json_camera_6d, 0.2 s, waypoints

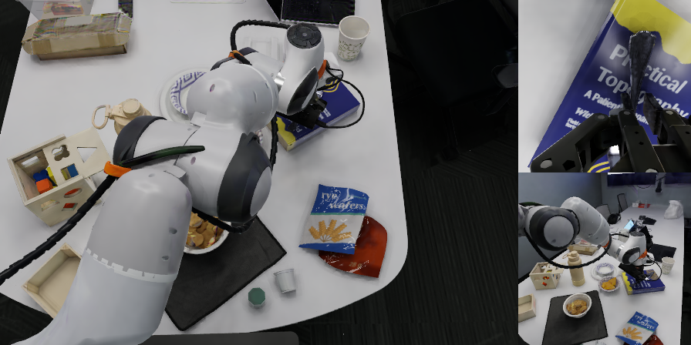R 112 -165 1223, 7 31 95, -88 -43 20, 18. Camera 1087, 0 -45 -90
{"arm": {"position": [0.112, -0.165, 1.223], "rotation": [-0.466, 0.851, -0.242, -0.882, -0.427, 0.199], "gripper": 0.018}}

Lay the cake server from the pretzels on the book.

{"arm": {"position": [0.107, -0.172, 1.223], "rotation": [-0.454, 0.855, -0.250, -0.888, -0.411, 0.206], "gripper": 0.028}}
